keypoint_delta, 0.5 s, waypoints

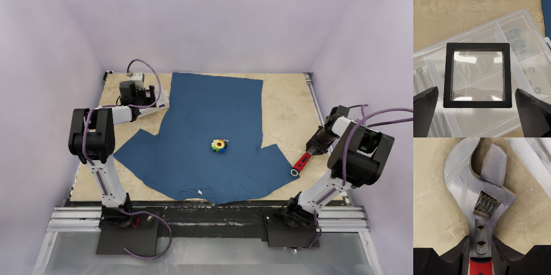R 471 840 395, 17 97 17, 73 0 -68, 23. L -298 794 646, 0 51 86, 100 -1 1, 88. Camera 855, 0 88 48, 100 0 0

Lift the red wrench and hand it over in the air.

R490466501514501481480502513 L500462491505502498496501500
